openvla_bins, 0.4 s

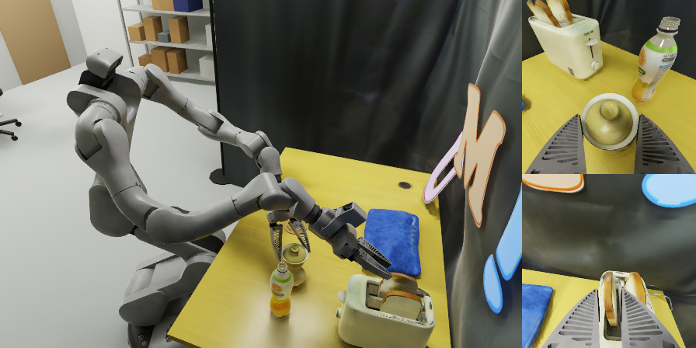R 338 257 915, 80 60 6, -26 43 -86, 37. L 109 265 1129, 25 96 -15, -94 20 -28, 97. Base. Camera 954, 0 -83 -56

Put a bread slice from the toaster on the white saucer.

128 128 128 128 128 128 79 133 106 168 129 127 129 189 128 128 128
